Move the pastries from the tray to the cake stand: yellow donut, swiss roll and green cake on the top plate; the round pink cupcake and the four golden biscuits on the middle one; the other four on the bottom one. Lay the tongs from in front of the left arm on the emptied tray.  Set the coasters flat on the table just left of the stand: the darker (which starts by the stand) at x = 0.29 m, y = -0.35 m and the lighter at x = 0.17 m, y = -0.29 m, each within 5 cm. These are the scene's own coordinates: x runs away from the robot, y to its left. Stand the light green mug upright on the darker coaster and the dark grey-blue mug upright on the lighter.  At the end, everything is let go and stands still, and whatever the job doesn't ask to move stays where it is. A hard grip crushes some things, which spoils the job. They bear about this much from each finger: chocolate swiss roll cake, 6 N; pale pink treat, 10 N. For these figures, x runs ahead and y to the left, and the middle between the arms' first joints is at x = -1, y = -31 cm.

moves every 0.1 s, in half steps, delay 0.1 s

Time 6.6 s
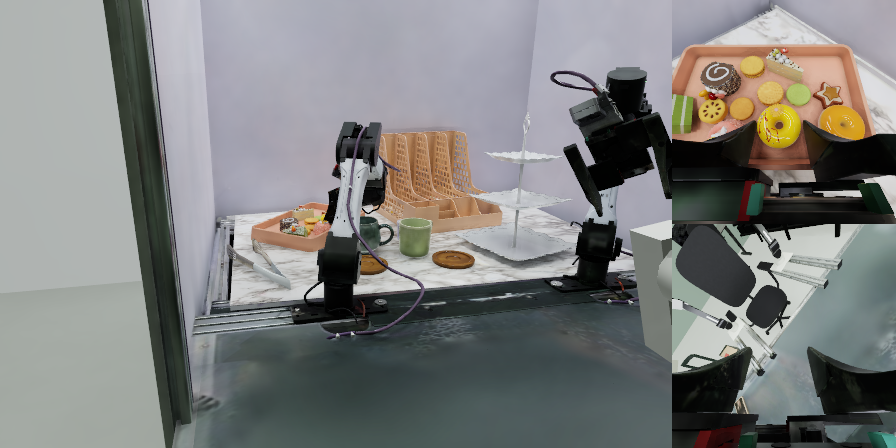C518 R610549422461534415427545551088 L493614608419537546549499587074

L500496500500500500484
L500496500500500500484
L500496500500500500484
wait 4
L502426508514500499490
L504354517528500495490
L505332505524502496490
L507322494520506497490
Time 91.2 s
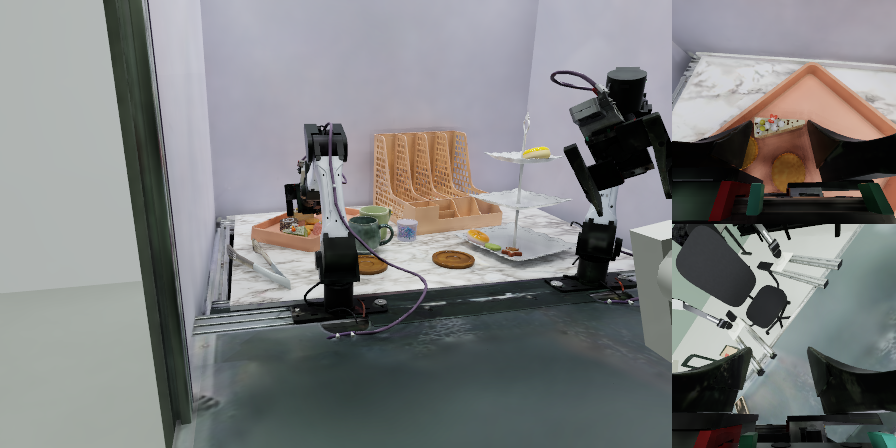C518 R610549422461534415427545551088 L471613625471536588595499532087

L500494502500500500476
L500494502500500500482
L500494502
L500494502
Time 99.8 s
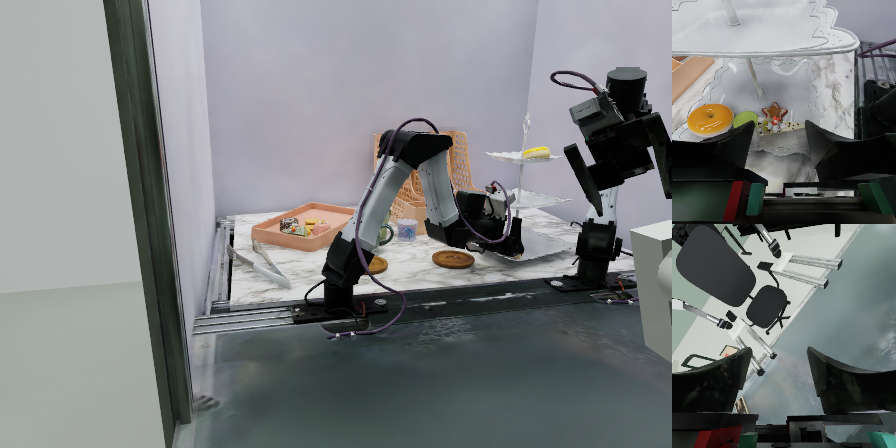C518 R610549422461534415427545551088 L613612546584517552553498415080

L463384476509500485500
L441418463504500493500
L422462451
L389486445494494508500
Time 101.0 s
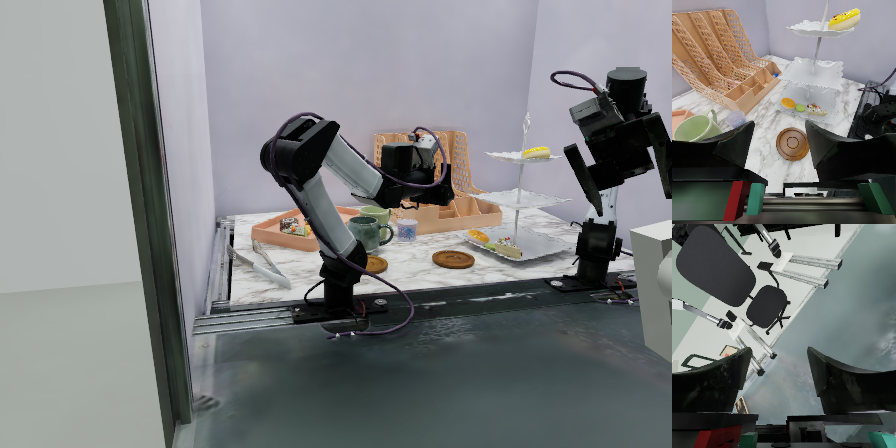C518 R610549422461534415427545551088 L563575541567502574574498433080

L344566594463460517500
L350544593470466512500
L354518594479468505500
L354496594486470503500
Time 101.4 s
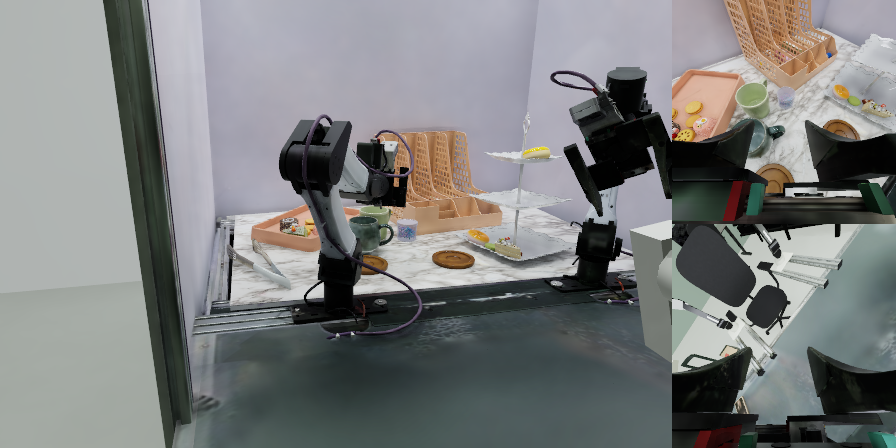C518 R610549422461534415427545551088 L530584558537521590593497462080

L355486596490470502500
L353484598492468502500
L350484599494466501500
L346486600494466501500
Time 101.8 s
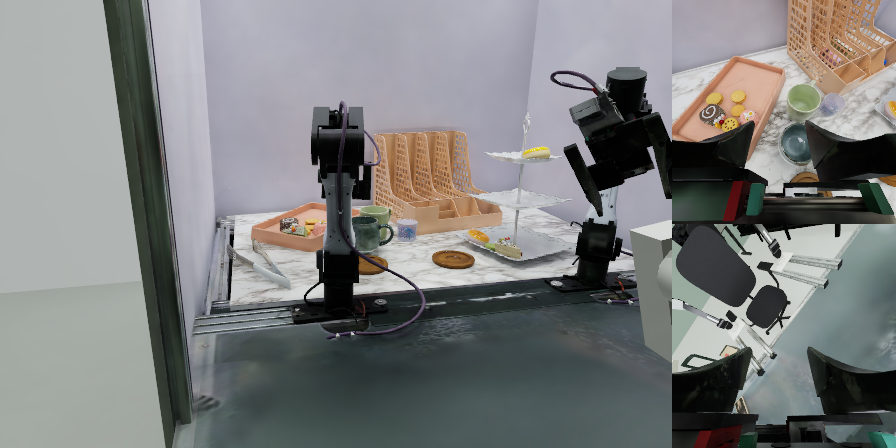C518 R610549422461534415427545551088 L505585572516527595599497484080

L342484601494464501500
L345480598497464503500
L349480595495464503500
L366492581494466501500
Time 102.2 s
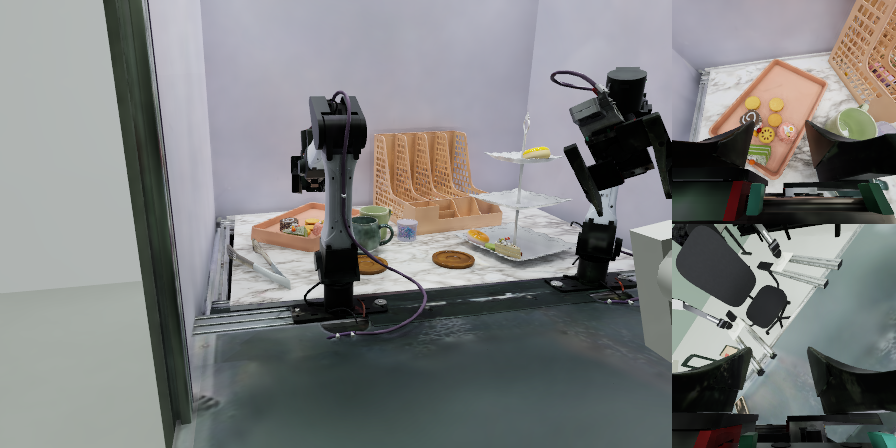C518 R610549422461534415427545551088 L483584586499530595600497502080

L377504568494468501500
L414550536491476498500
L444588514487484497500
L468584504491490496500
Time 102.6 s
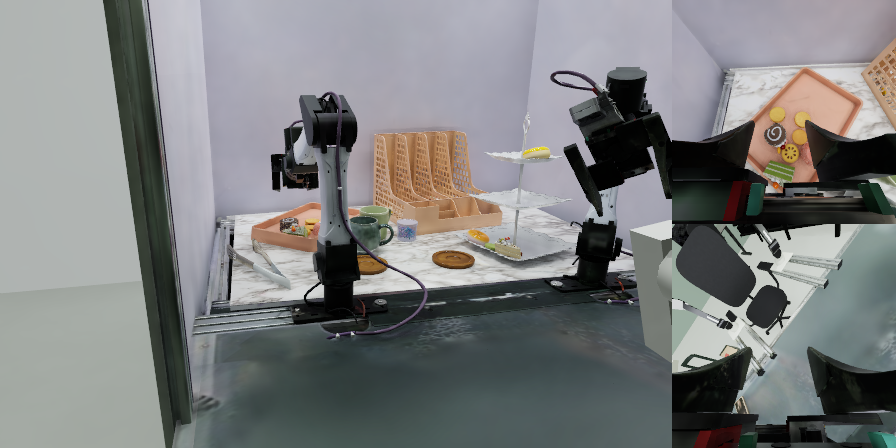C518 R610549422461534415427545551088 L465587597483533593598499518080

L480564501495494497500
L482534500
L482510502504494499500
L483502504504496501500
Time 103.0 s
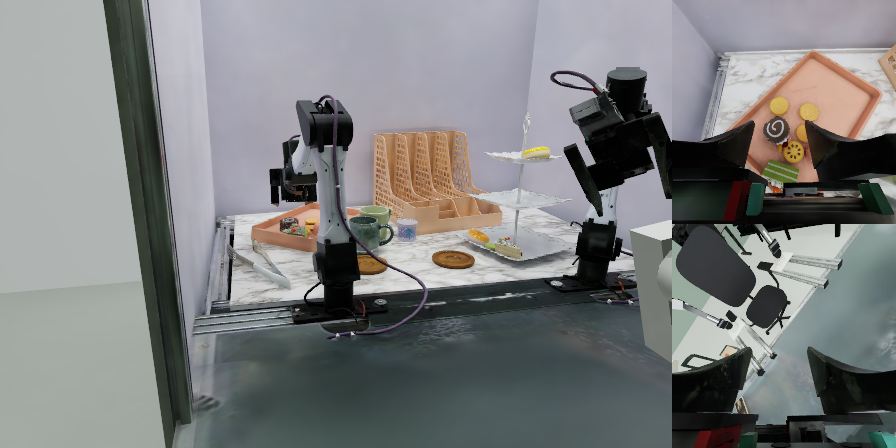C518 R610549422461534415427545551088 L464596596482538591598499520080

L484506502
L485510500
L485512500
L487514497
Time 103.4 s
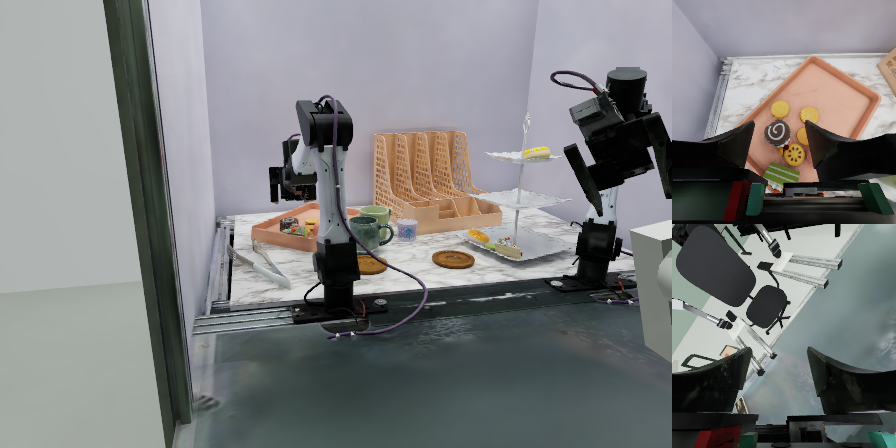C518 R610549422461534415427545551088 L463595597481535592598499520080

L491512498
L498506499
hold
hold
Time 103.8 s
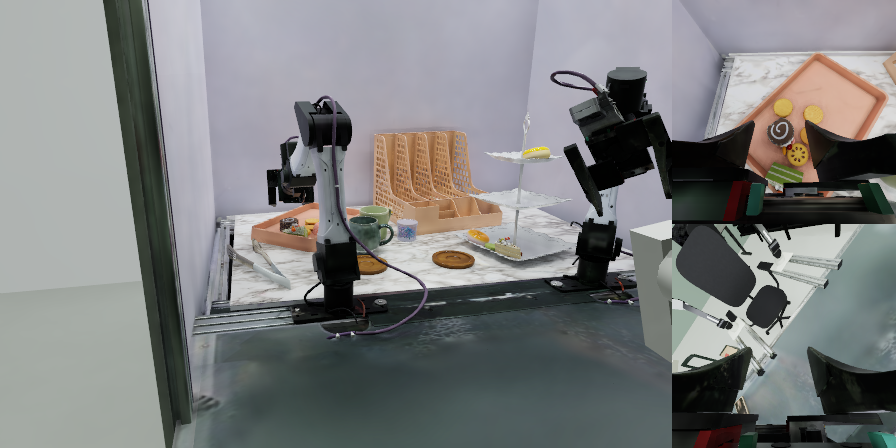C518 R610549422461534415427545551088 L462597597480536591598499521080

hold
L502514500500500498494
L502528500500500498494
L502554500500500498495
L501574498
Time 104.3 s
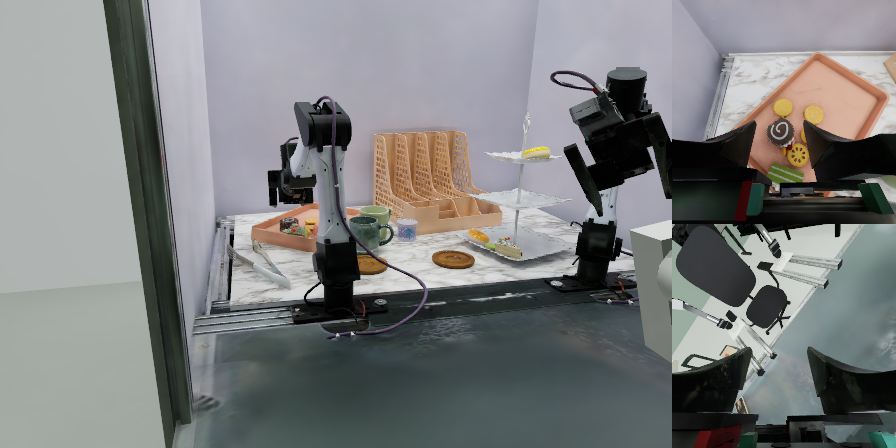C518 R610549422461534415427545551088 L462598597480536591598499521075

L501572498
L500558502
L500528506509500502500
L498508509511498501500
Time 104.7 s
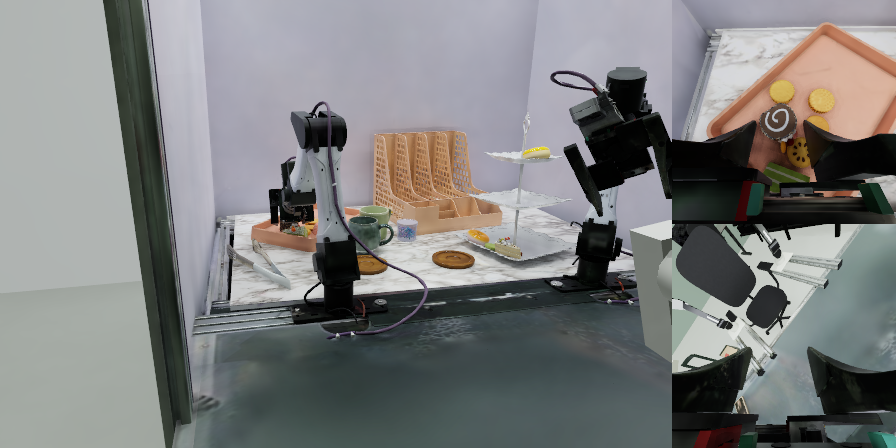C518 R610549422461534415427545551088 L462612595481540590598498521075

L498496509509500502500
L500492506506500500500
L500492506
L501496504
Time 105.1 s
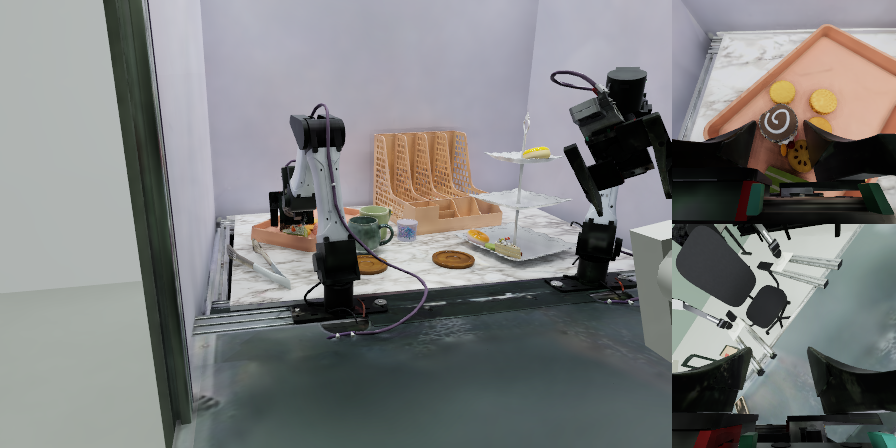C518 R610549422461534415427545551088 L462613596480537591598499522075

hold
hold
L500500502500500500478
L500500502500500500478
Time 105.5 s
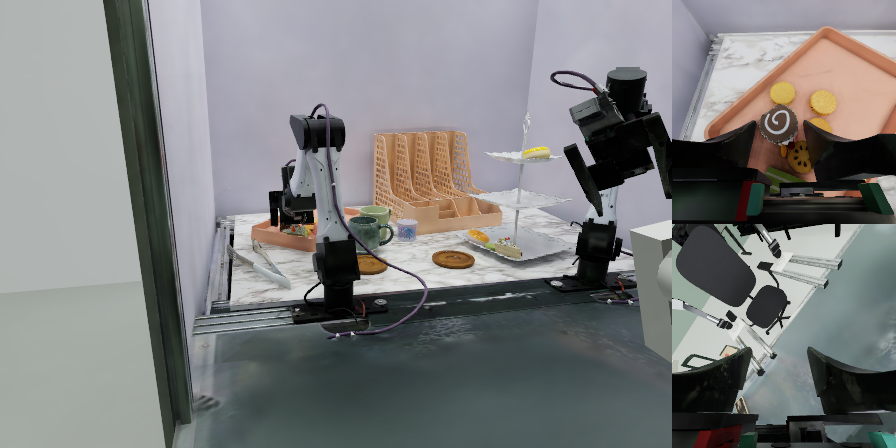C518 R610549422461534415427545551088 L462612596480536591598499522072

L500500502500500500484
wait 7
L497428511513500503500
L495358522524500506500
L502328516522502507500
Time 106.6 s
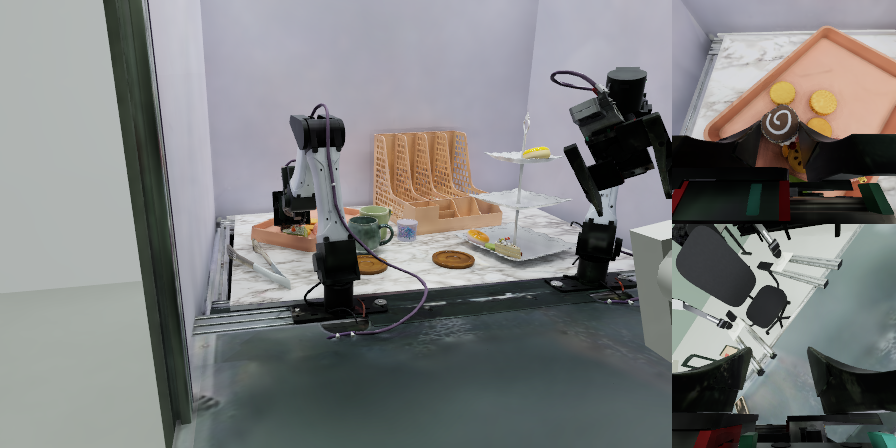C518 R610549422461534415427545551088 L462612596480536591598499522055

L511306510522504507500
L547346490513516503500
L583412469500526498500
L630454459493544496500
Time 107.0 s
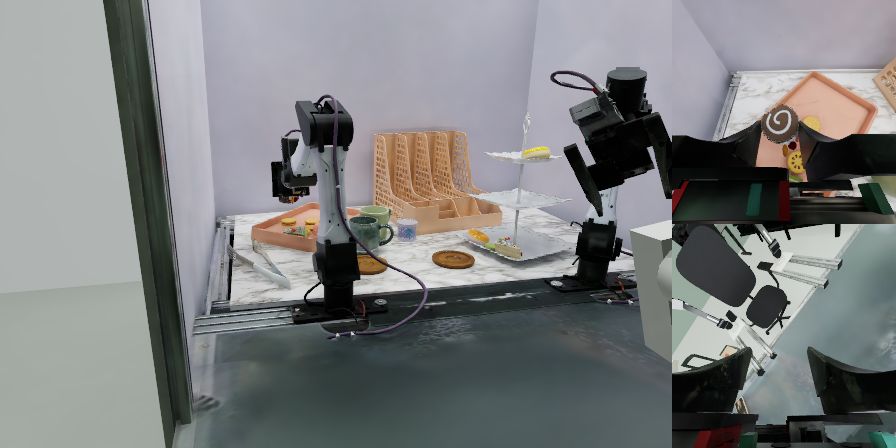C518 R610549422461534415427545551088 L462587598480524595598500521055

L669466460491558496500
L692442460498568499500
L693412464504572501500
L690406461507572502500
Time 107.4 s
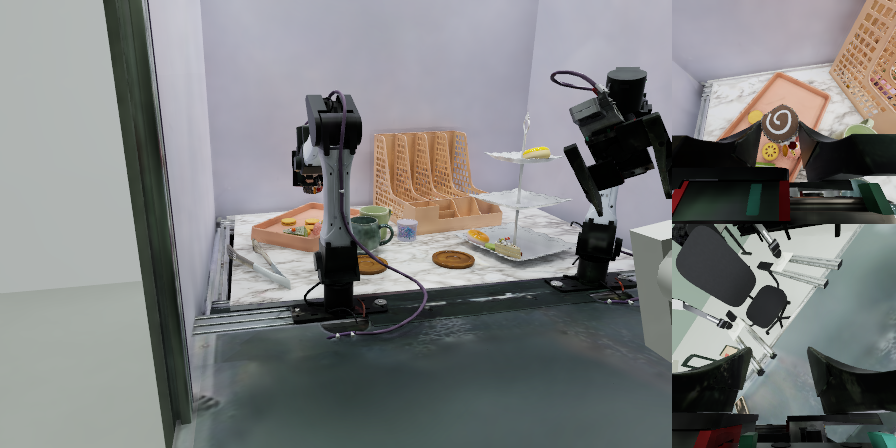C518 R610549422461534415427545551088 L484580594504525597600497497055

L688410459507572502500
L689428463502572501500
L690446467498572500500
L686442462500572500500
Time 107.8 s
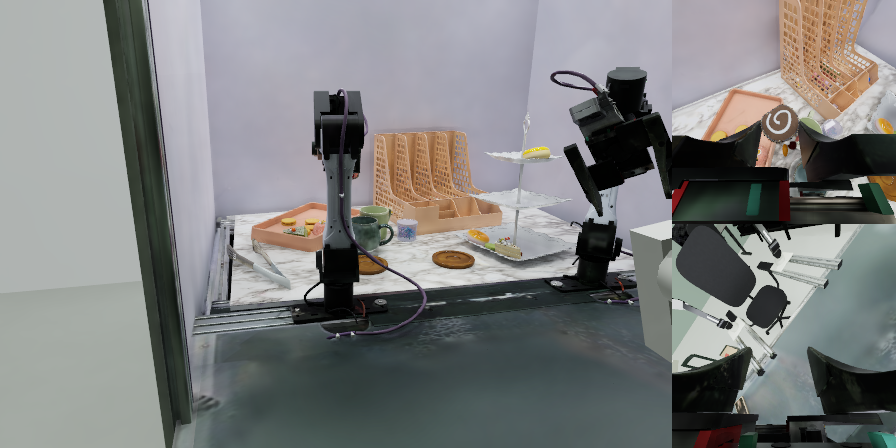C518 R610549422461534415427545551088 L511569591535523591593496465055

L685432456502572500500
L682426455504572499500
L682424453506572500500
L679424449506572500500
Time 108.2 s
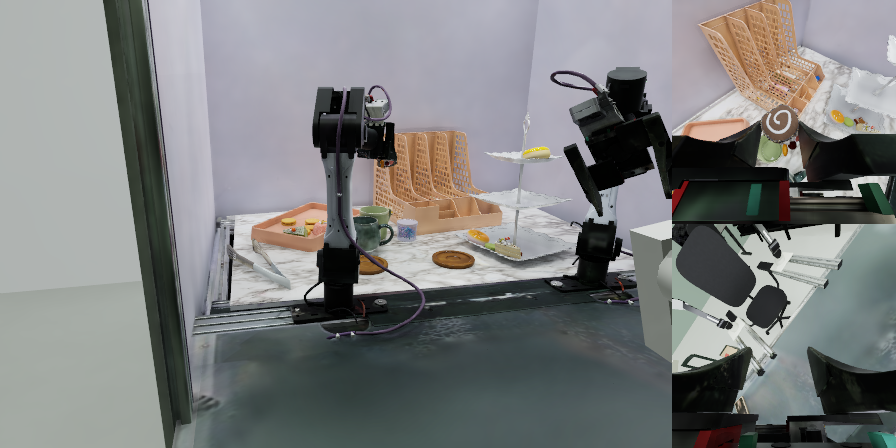C518 R610549422461534415427545551088 L535560588560520577579495439055

L677428448506572500500
L676426444506570500500
L673426442506570500500
L669430441506568500500
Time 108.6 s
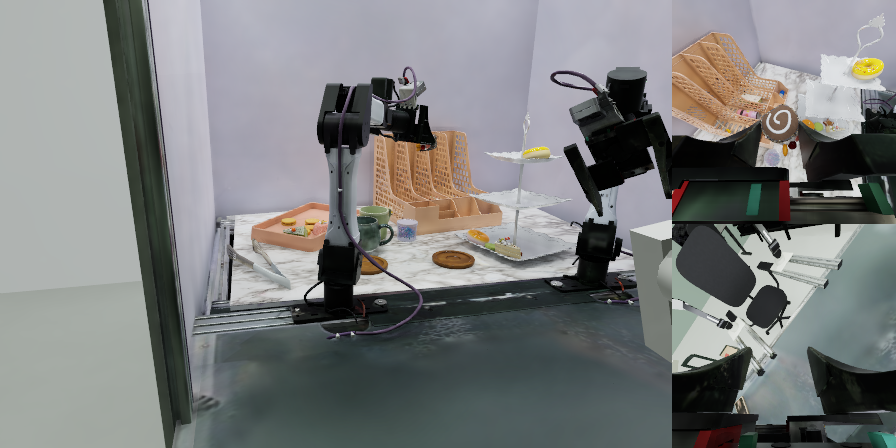C518 R610549422461534415427545551088 L566546584585515551551497414055

L664434440506568500500
L652458450504554501500
L642480458500544502500
L623506471499528504500
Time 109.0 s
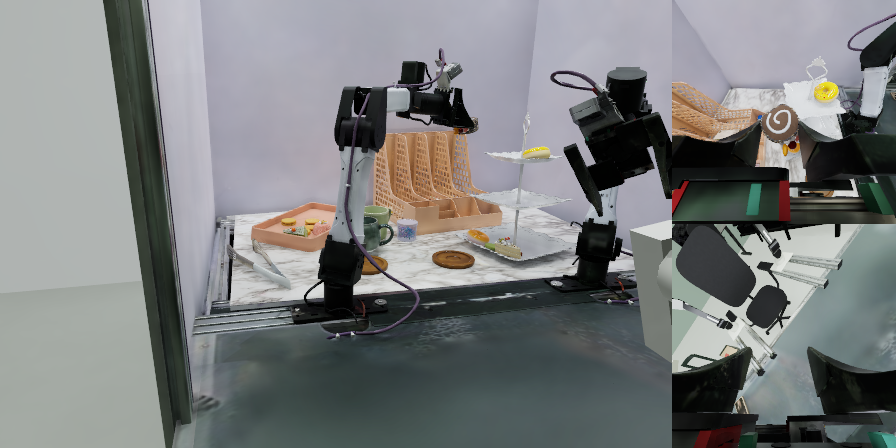C518 R610549422461534415427545551088 L592536580596511525525502403055

L611516483497518505500
L590526490497508505500
L575526496
L557538498497500505500
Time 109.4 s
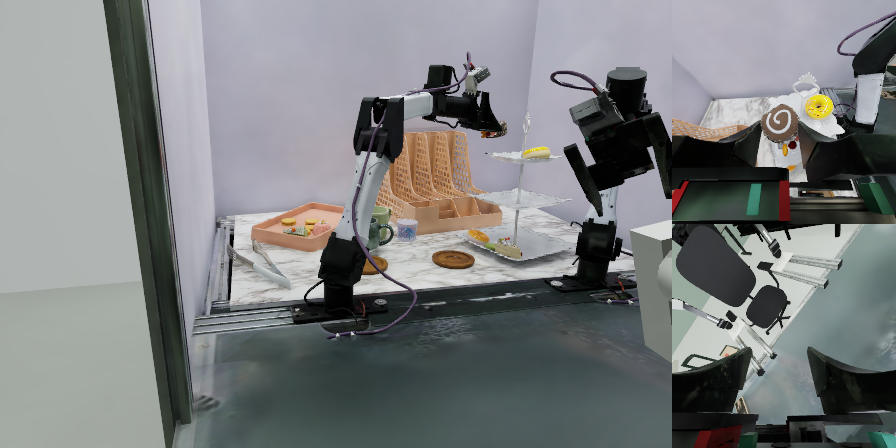C518 R610549422461534415427545551088 L610539579598512515515501401055

L545546499495500505500
L533542498
L528530497
L519510493
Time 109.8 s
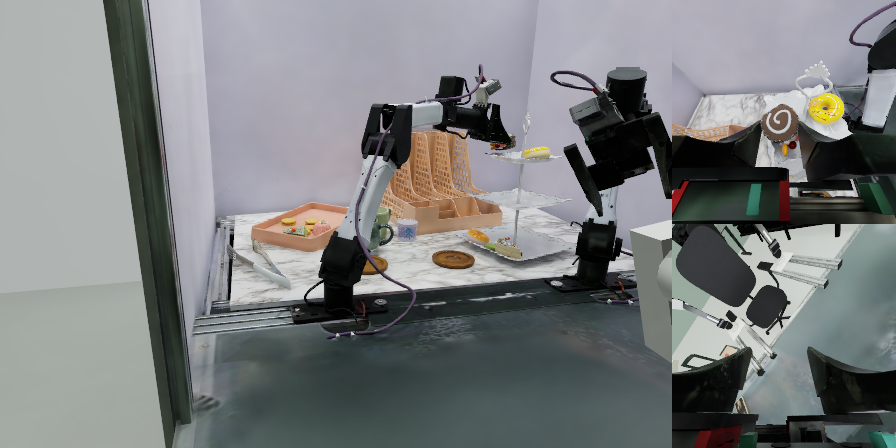C518 R610549422461534415427545551088 L616548580598516515515498401055

L514502490
L512502489
L510504489
L510506489
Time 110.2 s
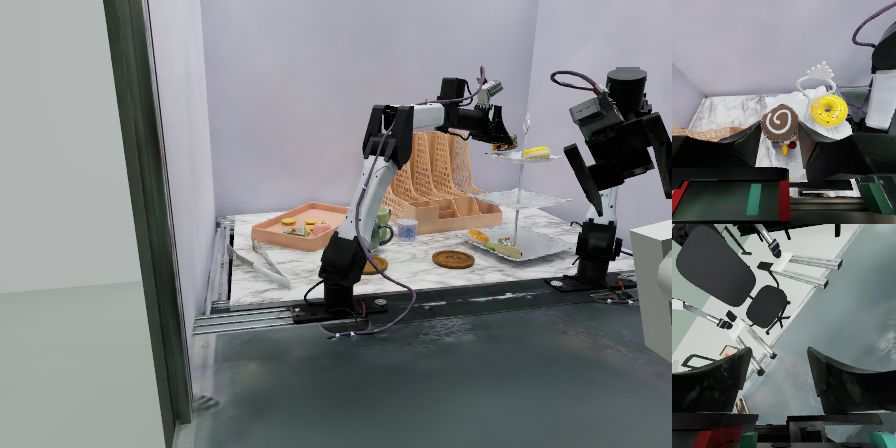C518 R610549422461534415427545551088 L617548580598515515515499401055

L509506487
L508506490
L504506493
L501504498
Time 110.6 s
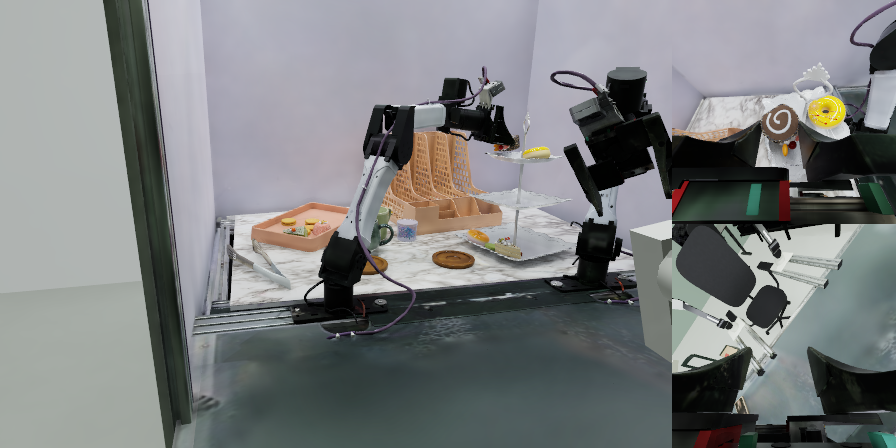C518 R610549422461534415427545551088 L618548579598515514515499401055

L498504500
hold
hold
hold
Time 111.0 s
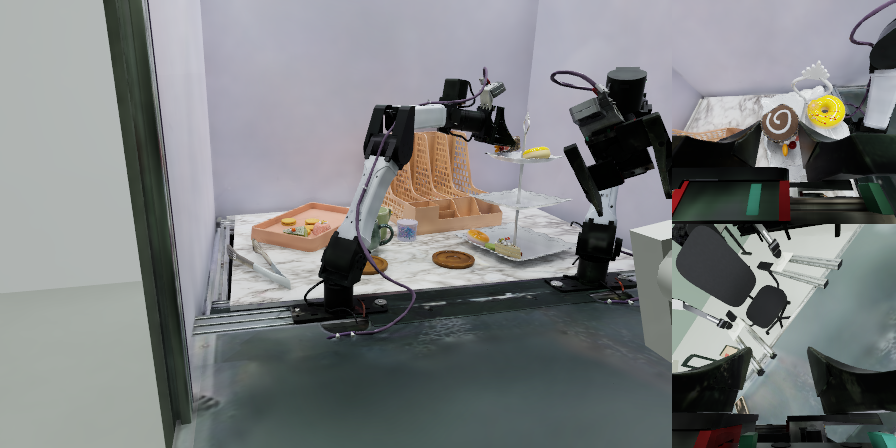C518 R610549422461534415427545551088 L619549579598515514514499401055

hold
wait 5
L498498500500500500511
L498498500500498500511
L498498500500500500509
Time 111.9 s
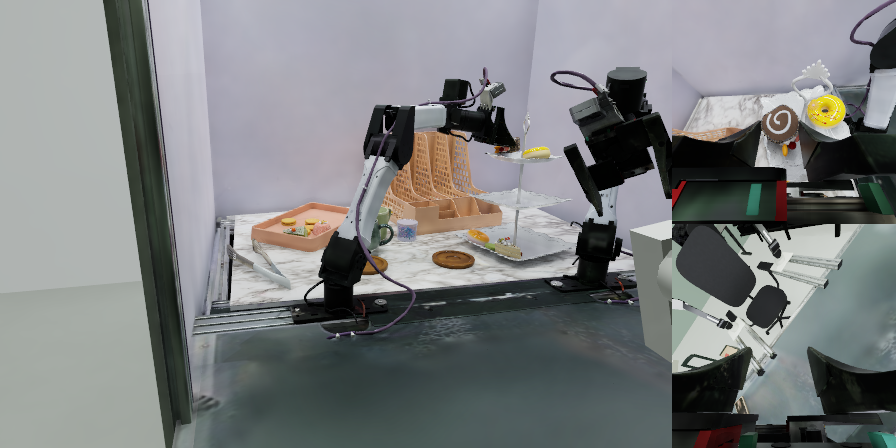C518 R610549422461534415427545551088 L619549579598515514514499401060

hold
hold
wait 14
L475462482507500494500
L448426466514500488500
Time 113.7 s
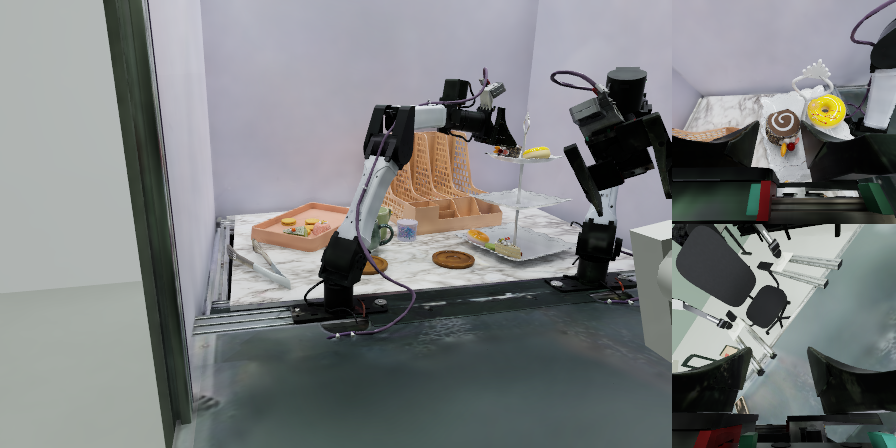C518 R610549422461534415427545551088 L618549579598516514514499401065

L428414460514500490500
L419390465519500487500
L401392475519500487500
L389428478515500492500
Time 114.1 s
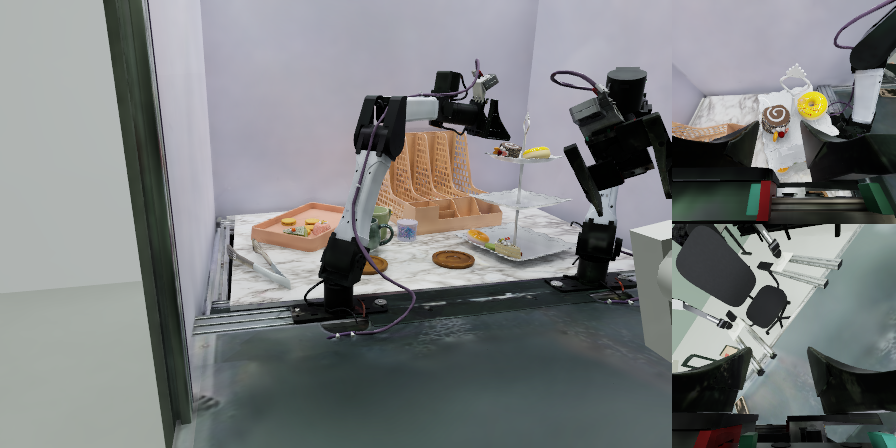C518 R610549422461534415427545551088 L610541573598513515515500401065

L371474489506492499500
L362494501502484501500
L353518520500468502500
L349528538500456502500
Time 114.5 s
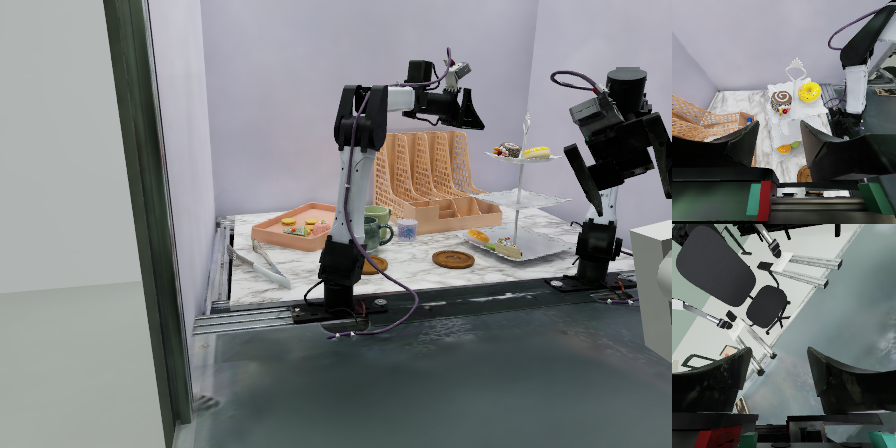C518 R610549422461534415427545551088 L590536572597513521521500402065

L344540551499444502500
L341544564499436502500
L336552570497432503500
L332558571497428503500
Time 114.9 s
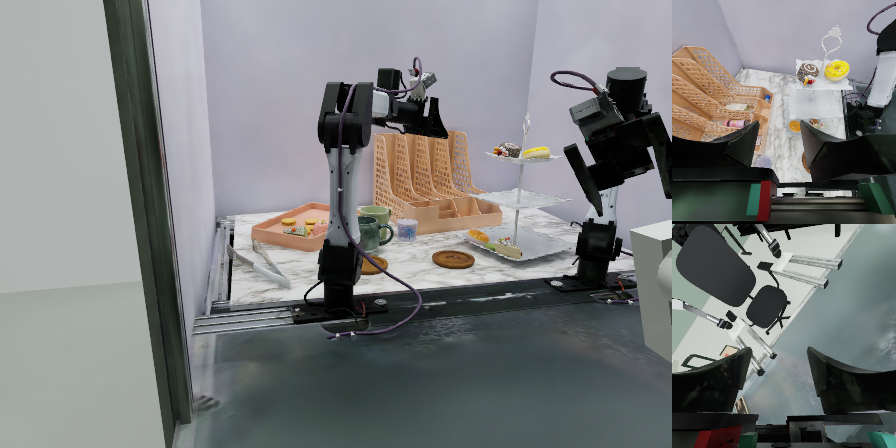C518 R610549422461534415427545551088 L566544578588517544545497411065

L328564572497428503500
L326566572497426503500
L325580576493426504500
L322596579489426505500
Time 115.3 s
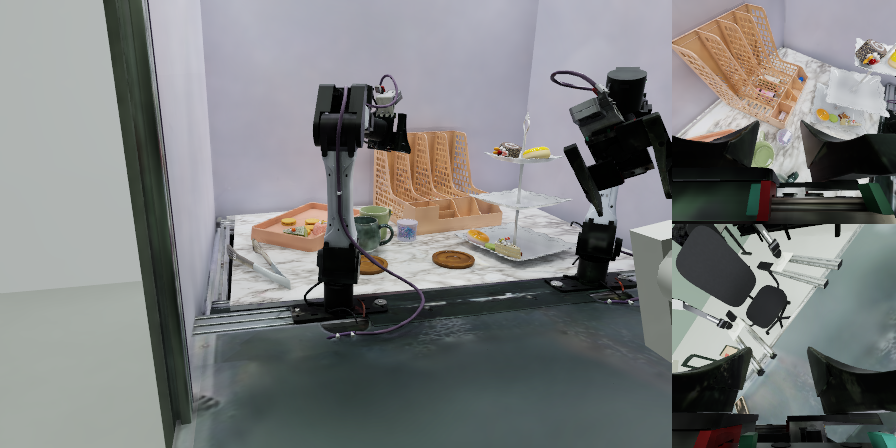C518 R610549422461534415427545551088 L540556587568523570573494432065

L320588574491426504500
L316584571493426504500
L314564571497426503500
L310540572503426503500
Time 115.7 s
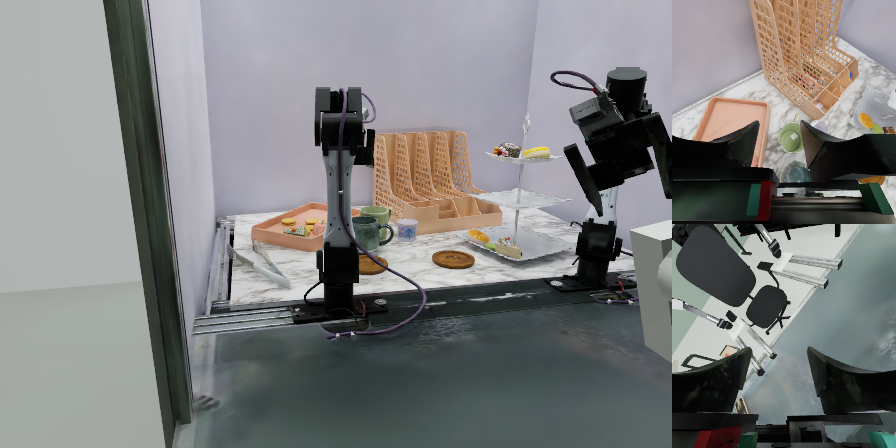C518 R610549422461534415427545551088 L514569596539530587592493461065

L309536570505426505500
L309540568505426505500
L312536565506428507500
L314530565506428507500
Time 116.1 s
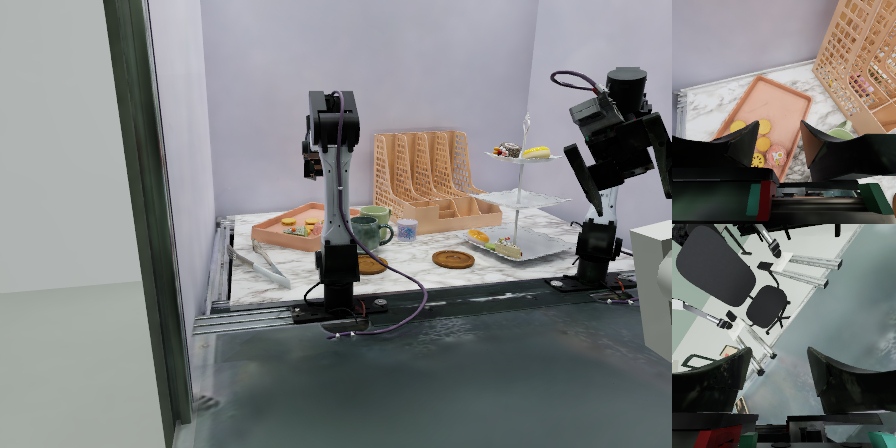C518 R610549422461534415427545551088 L488580604508535593600494494065

L337538549504436507500
L359552537501442506500
L400564521503458505500
L430568517505470503500
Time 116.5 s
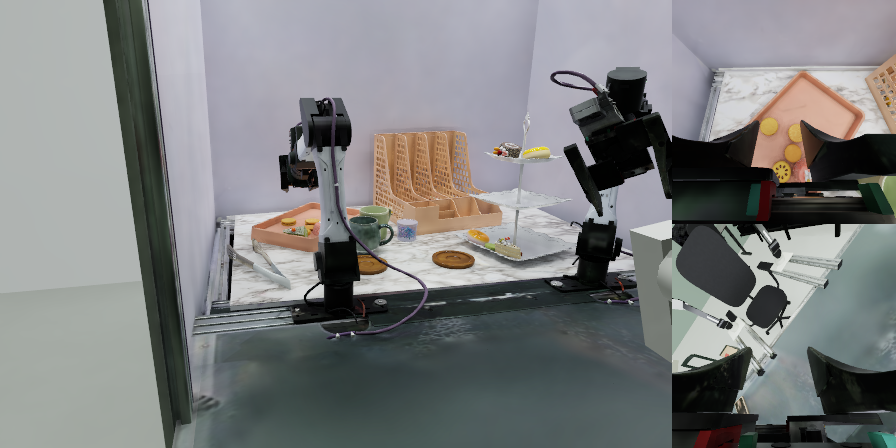C518 R610549422461534415427545551088 L467591609481539590598497522065

L456546515509482504500
L469530510509488504500
L478518503509490504500
L480510501507490502500
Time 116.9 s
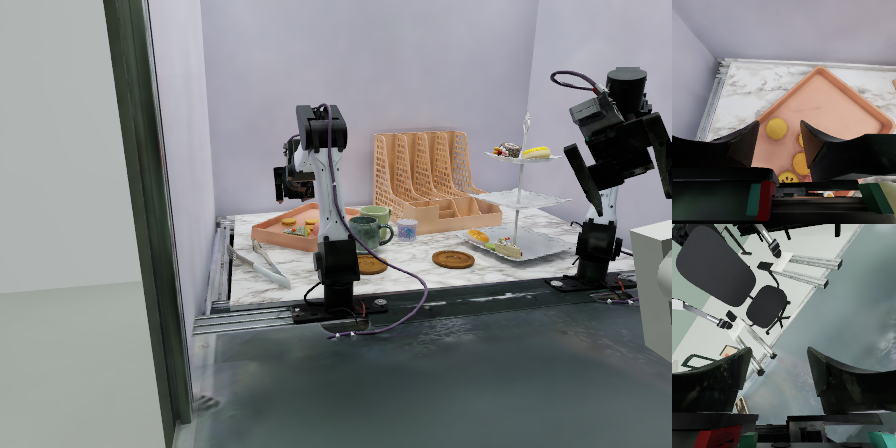C518 R610549422461534415427545551088 L462598611475539589596498528065

L481510499505492503500
L483514498502492501500
L483514496502492501500
L483516496500492502500
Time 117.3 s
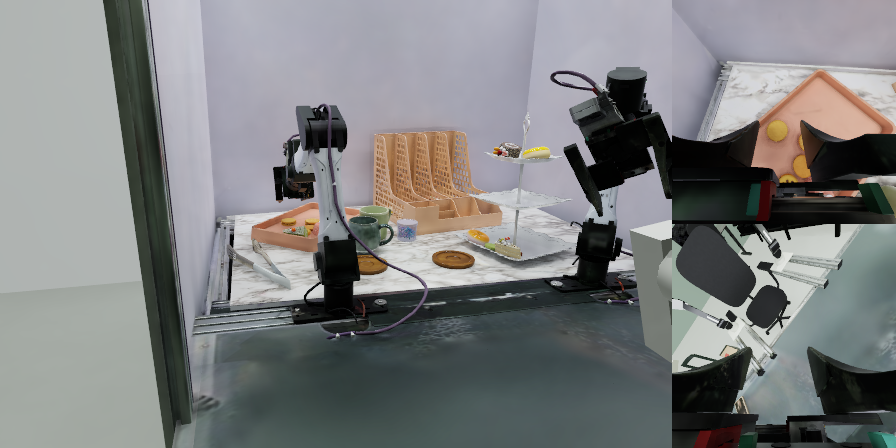C518 R610549422461534415427545551088 L462597612474536589596498529065

L484516496500494500500
L489512497
L493504498
hold
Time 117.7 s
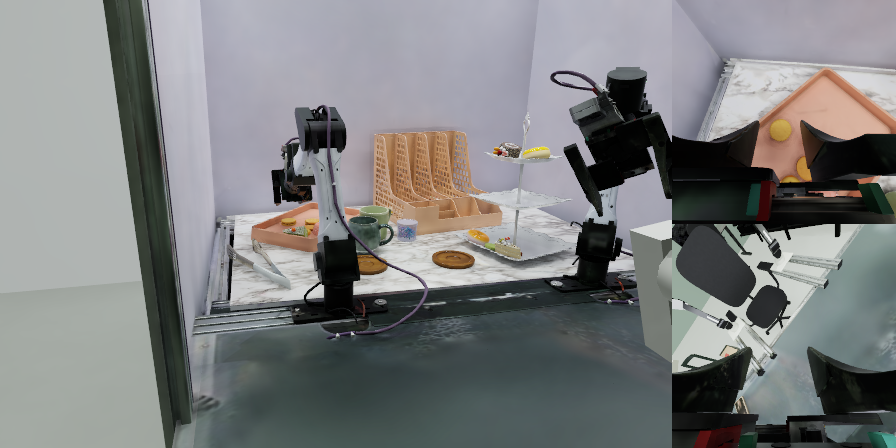C518 R610549422461534415427545551088 L460600611471537588595499532065

L502496501
L502498501
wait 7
L502514501
L502528501
L502554501
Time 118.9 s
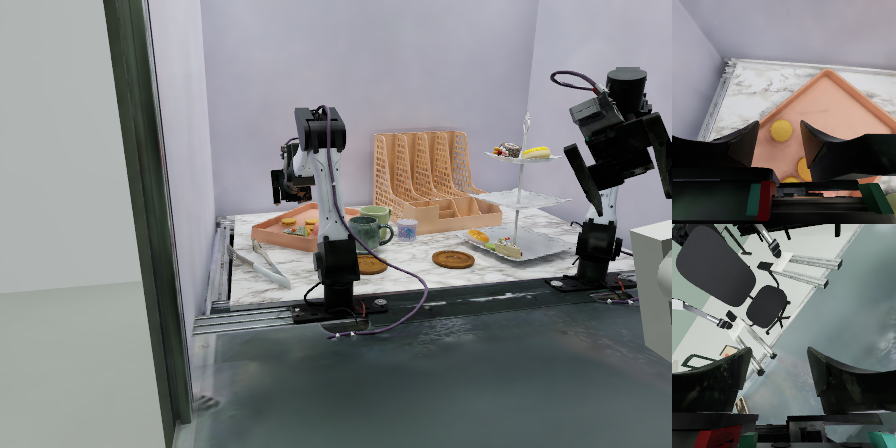C518 R610549422461534415427545551088 L460600611471536589595498532065

L504578499
L504580499
L504568501
L503538505
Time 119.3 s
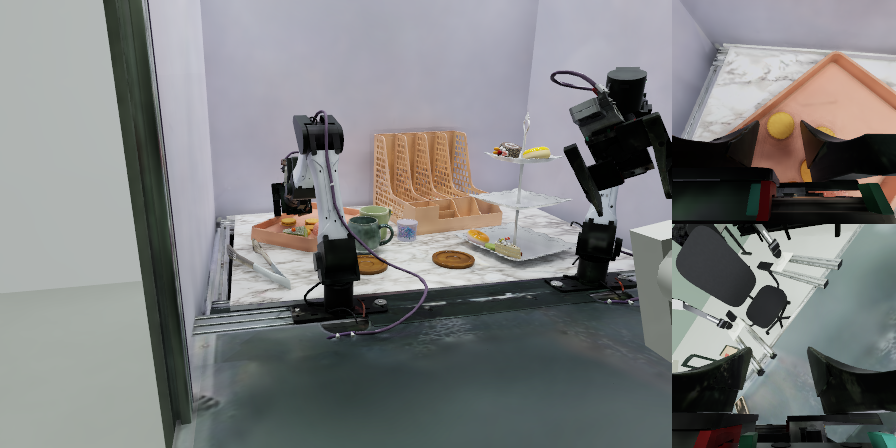C518 R610549422461534415427545551088 L460612610471539587595499532065

L502514510509500502500
L502500508507500502500
L503502503
L504504501
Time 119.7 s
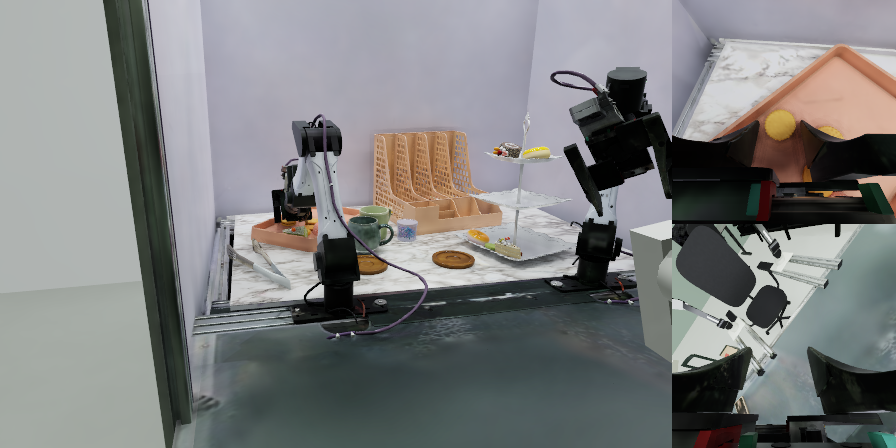C518 R610549422461534415427545551088 L460615611471537588595498532065

L504504499
L504506499
L504506499
L504506499
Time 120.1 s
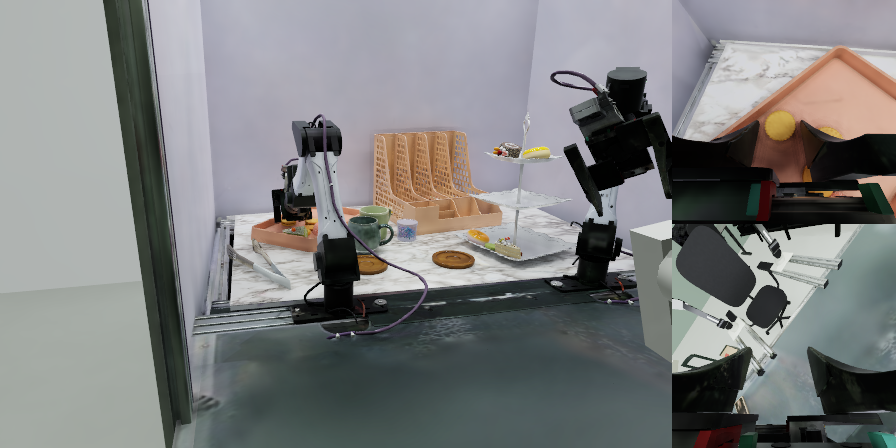C518 R610549422461534415427545551088 L460615611471536588595498532065

L501506498
L500504498
hold
hold
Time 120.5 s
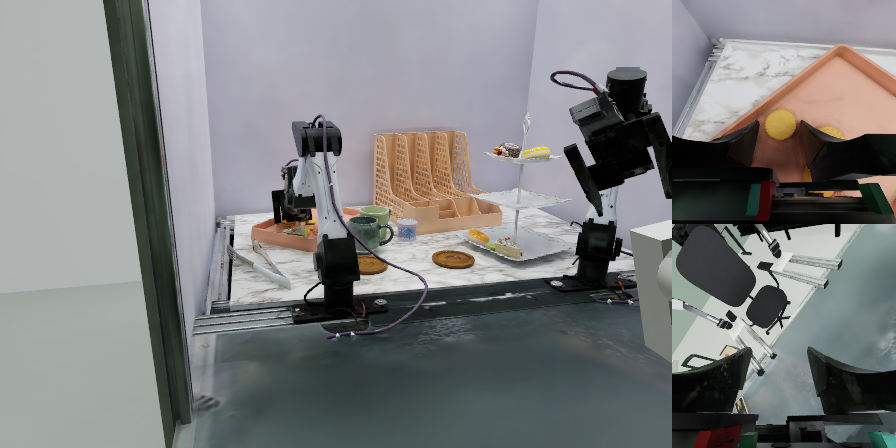C518 R610549422461534415427545551088 L460615611470536588595498533065

hold
L500500500500500500461
L500500500500500500461
L500500500500500500471
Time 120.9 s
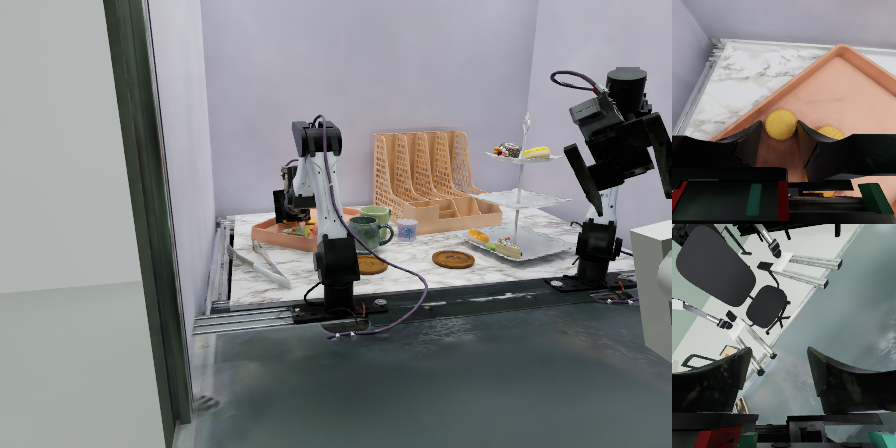C518 R610549422461534415427545551088 L459615611470536588594499533051

L500500500500502500481
L500500500500502500481
L500500500500502500481
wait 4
L499418511514500505490
L497334521527500508490
L508320506522502507490
L515312492518504506490
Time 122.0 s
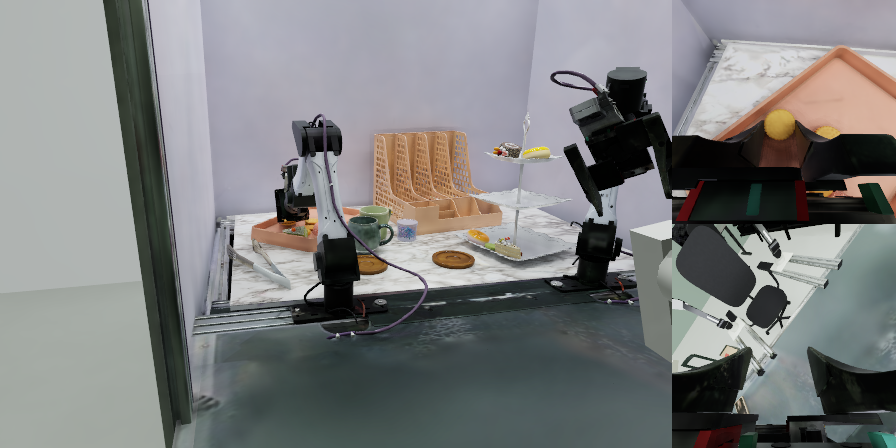C518 R610549422461534415427545551088 L459612611470535589594498533046

L546340478516516504490
L580388466509528502490
L630434449502546501490
L666468430496560501490
